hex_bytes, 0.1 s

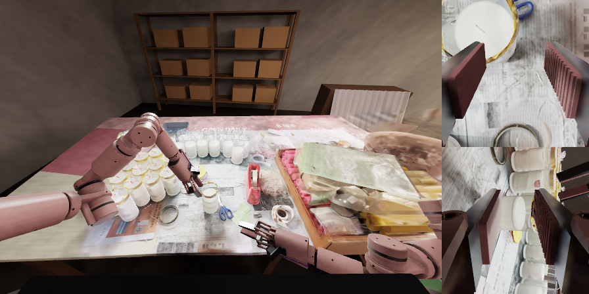R 80 526 245, -81 32 50, -21 -94 27, 23. L -89 508 391, 35 94 1, 1 1 -100, 42. Base. Camera 703, 0 60 80, 100 0 0

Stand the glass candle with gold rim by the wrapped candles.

800800800800800800B9080080080080080080076483D7FD7FE
